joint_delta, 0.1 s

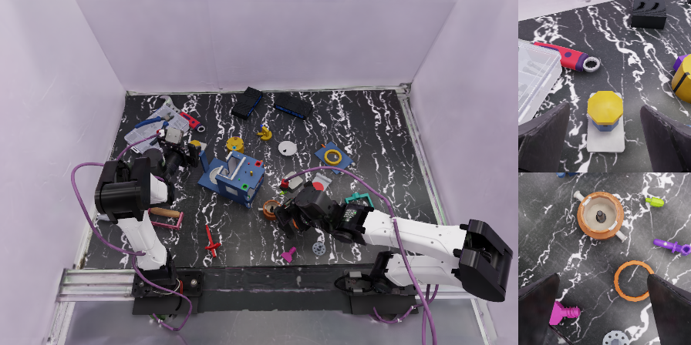R joints 60 65 34 -13 12 14, 176 -55 99, 54 50 -68, 66 -75 -3, 86. L joints 6 109 31 71 26 4, 441 276 82, 93 -34 -12, -34 -94 -1, 66. Camera -178 29 962, 50 1 -87, -1 -100 -1

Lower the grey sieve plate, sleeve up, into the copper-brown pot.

R505487512416486515501 L500500500500500500501
